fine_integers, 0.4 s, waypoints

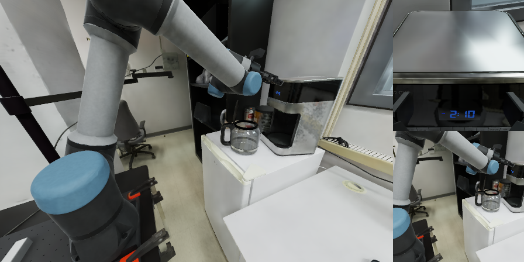R 747 126 352, 83 -36 -42, -40 -92 0, 85. Camera 162 -291 416, 35 84 -42, 91 -41 -7
74686,12617,35182,24310,-5073,15465,8479

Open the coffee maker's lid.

76152,11973,34939,24323,-5082,15442,8460
